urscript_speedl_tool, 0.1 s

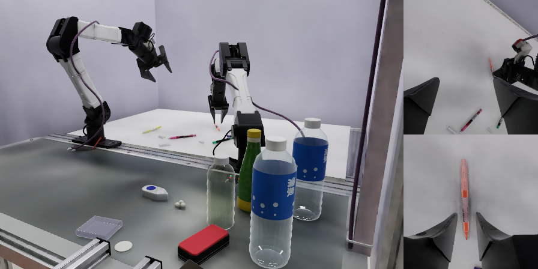R 74 287 1345, -4 91 42, 100 0 9, 30. L -184 77 1369, 41 51 76, 87 -47 -15, 86. Camera 325, 0 26 97, 100 0 0

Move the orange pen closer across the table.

speedl(in_tool([-0.027, 0.002, 0.038, 0.01, -0.05, -0.01]), a=5) # right
rq_move(167) # right
speedl(in_tool([0.000, 0.000, 0.000, 0.00, 0.00, 0.00]), a=5) # left
rq_move(0) # left
